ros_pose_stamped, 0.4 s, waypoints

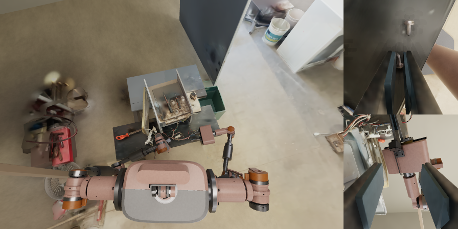R 339 -160 132, -17 96 -20, -97 -13 19, 34. L 308 37 15, 8 -11 -99, -81 -58 0, 7. Camera 18 -32 1353, 38 2 -92, 1 -100 -1
right_pose: {position: {x: 0.3394, y: -0.1599, z: 0.1317}, orientation: {x: -0.543, y: 0.554, z: 0.521, w: 0.356}}
right_gripper: {position: 0.0336}
left_pose: {position: {x: 0.3075, y: 0.0373, z: 0.0154}, orientation: {x: 0.887, y: -0.457, z: 0.061, w: 0.030}}
left_gripper: {position: 0.0068}

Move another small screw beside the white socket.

right_pose: {position: {x: 0.3394, y: -0.1596, z: 0.1315}, orientation: {x: -0.543, y: 0.554, z: 0.521, w: 0.356}}
left_pose: {position: {x: 0.3074, y: 0.0373, z: 0.0146}, orientation: {x: 0.887, y: -0.457, z: 0.061, w: 0.030}}
left_gripper: {position: 0.0197}
